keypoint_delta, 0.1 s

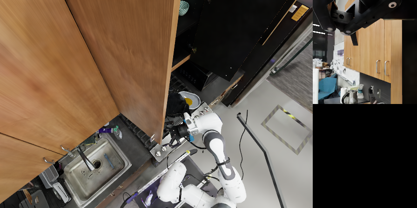R 22 976 256, -92 31 -24, -25 -1 97, 89. Camera 1817, 0 90 44, 100 0 0

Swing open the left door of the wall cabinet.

R471497474514506488499509484
